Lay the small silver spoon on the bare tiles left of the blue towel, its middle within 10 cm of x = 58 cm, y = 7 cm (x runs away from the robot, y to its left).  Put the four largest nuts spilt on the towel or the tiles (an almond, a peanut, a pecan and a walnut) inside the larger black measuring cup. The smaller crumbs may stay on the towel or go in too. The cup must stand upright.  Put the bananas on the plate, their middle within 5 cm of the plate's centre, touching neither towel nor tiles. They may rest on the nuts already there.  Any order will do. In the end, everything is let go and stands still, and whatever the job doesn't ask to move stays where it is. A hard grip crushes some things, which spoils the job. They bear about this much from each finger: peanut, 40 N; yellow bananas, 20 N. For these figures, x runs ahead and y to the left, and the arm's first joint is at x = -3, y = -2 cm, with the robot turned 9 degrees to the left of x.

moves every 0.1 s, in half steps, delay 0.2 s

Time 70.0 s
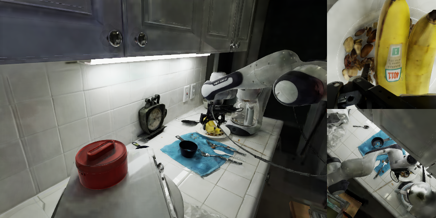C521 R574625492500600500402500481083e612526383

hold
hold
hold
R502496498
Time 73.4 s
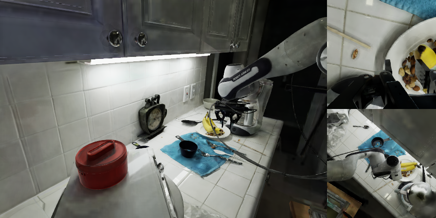C521 R592610473510599514411502545025e621501359

R558522486513532495500
R549518495511524495500
R542514502509516495500
R533508509507512495500
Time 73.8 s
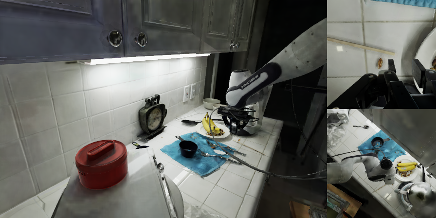C521 R601616468514598517422501562025e623498356

R525504513507510495500
R520502516507508495500
R516500518507506495500
R516500520507504495500
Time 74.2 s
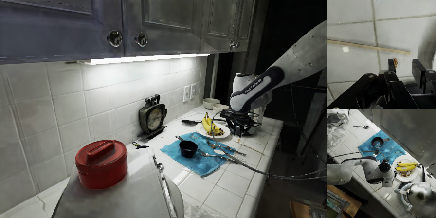C521 R605618467516597517426500567025e623498355

R516502520505504492500
R518502522505504492500
R514502523505502492500
R510500525505500492500
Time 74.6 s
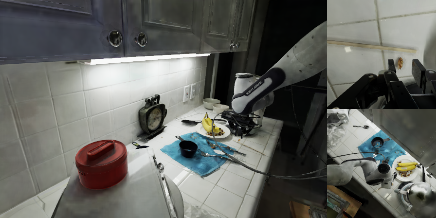C521 R608620467517597517428500570025e623498355

R508498525505500492500
R506496525505498492500
R504496524505498494500
R504494524505498494500
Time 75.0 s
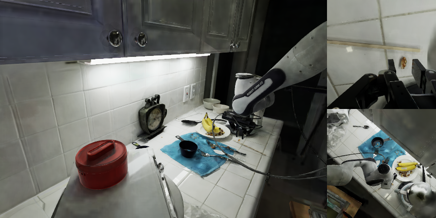C521 R608620467517597517429500570025e623498356

R502496522505500494500
R502496520
R500496516
R499498510
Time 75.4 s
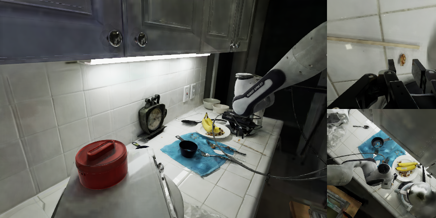C521 R609620469519596519428500570025e623499356

R500498504
hold
hold
R500498496
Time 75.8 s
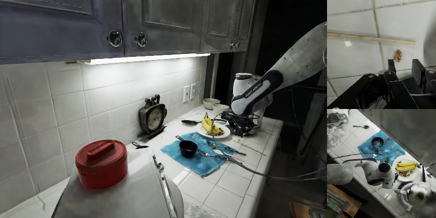C521 R609620471520596520428500570025e622499357

R500500496
R500500496
R500500496
R500500496
R500500496
R500500496
R500508498
R502518500
R504526500
R504532502
R504530504
R501528508
R501526512
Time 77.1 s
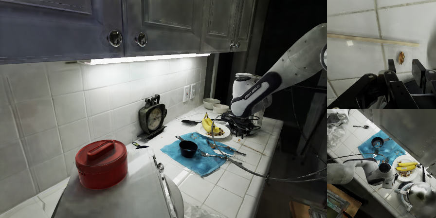C521 R610622470522596519429502570025e620500358

R497522512501500506500
R495520512501500506500
R493520511501498506500
R491518513501498508500
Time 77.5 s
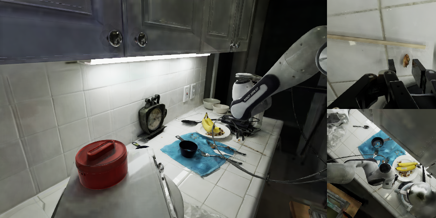C521 R611625470523596518429504570025e619501359

R491516513503498508500
R491514513501498508500
R491510511501498506500
R491510511501498506500
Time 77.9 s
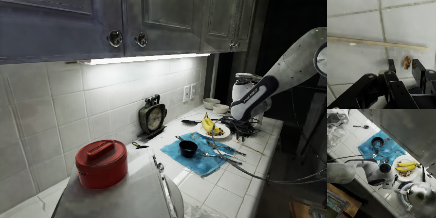C521 R611626470523596519429503570025e619502359

R489508511501498506500
R489508511501498506475
R493508509501496506475
R497506508502496504478
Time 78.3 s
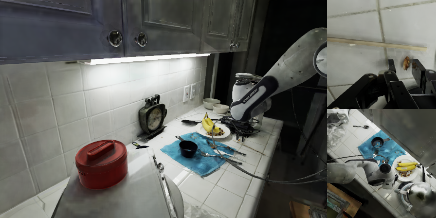C521 R611626471522596519429502571022e619502360

R500502504500498502487
R500500500500498500495
R498500500500500500495
R498500498500500500495
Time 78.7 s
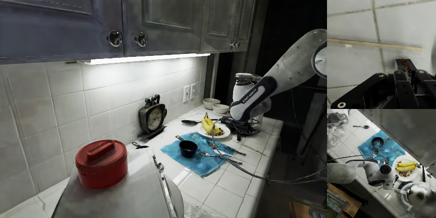C521 R610627472520596520428500570005e619502360

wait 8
R495482493
R491464491
R470432477498498500495
R455404465
R441404452494494501495
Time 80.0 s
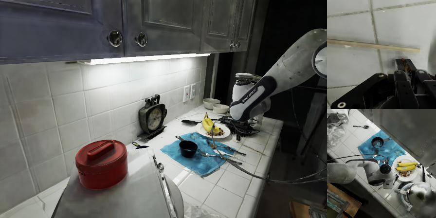C521 R608625472519596520427500569005e620501359

R435418445492490501495
R435436443490488501495
R462460456492492497495
R460472460492490497495
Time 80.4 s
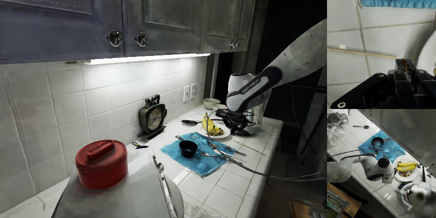C521 R596614466514597519424499565005e622498354

R454476459492488497495
R440476456490486499495
R455476463492488497495
R450476461490488499495
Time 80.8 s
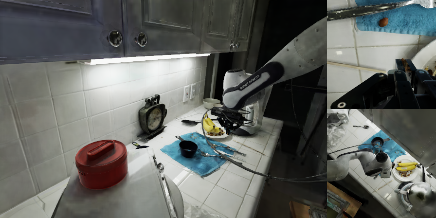C521 R586613461512598517420500560005e622497352

R446478458490486501495
R434478455488484503495
R449480463490488501495
R446480460490488501495
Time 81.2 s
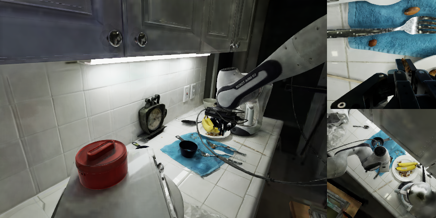C521 R576612456510598515416500554005e621497351

R442484460490488501495
R432486457488486503495
R449488467490490501495
R447488468490488499495
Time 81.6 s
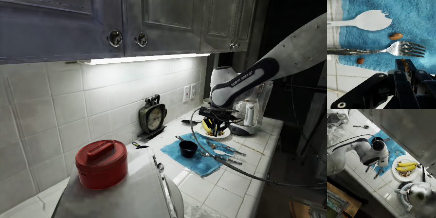C521 R566610451507599513413500548005e620497350

R443492468490488499495
R429494465488486501495
R446494472490488499495
R443496472490488499495
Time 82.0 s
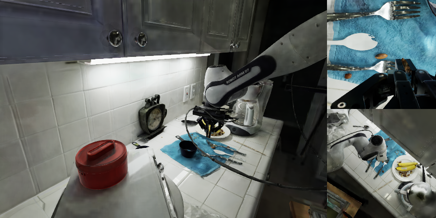C521 R556609445504599509410499543005e618498349

R439496472490488499495
R431494467488486499495
R423498464488484499495
R419504464488482501495
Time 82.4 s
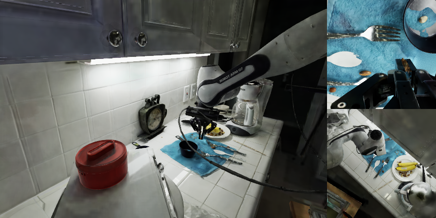C521 R545609440501600506407499537005e615499349

R440504476490486499495
R457522484492490497495
R475534491494494497495
R484536494494496497495
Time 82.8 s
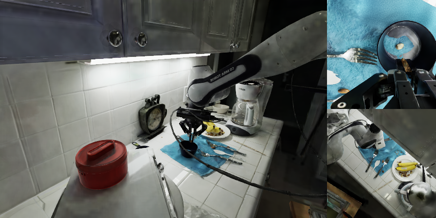C521 R534610435499600502404498529005e610502350

R492538499
R495534506
R497528510
R499524510
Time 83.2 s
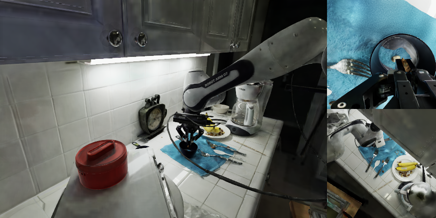C521 R532617433500600500404500528005e607504351

R499520510
R499516508
R499516508
R501516508
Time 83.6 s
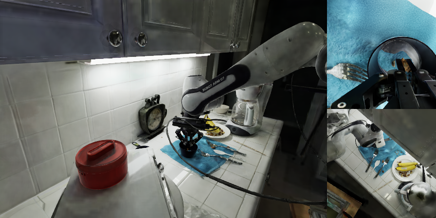C521 R532620433500600500404500528005e605505352

R501514508
R503510508
R503504508
R503500506500500500520
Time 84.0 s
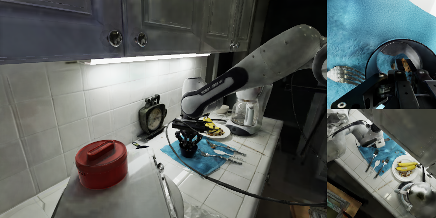C521 R531623433500600500404501528005e605506353

R503498506500500500520
R503498506500500500519
R503498506500500500510
R502498504
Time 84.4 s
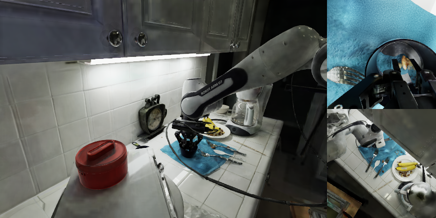C521 R531623433501600500404501528024e604506353

hold
hold
hold
hold
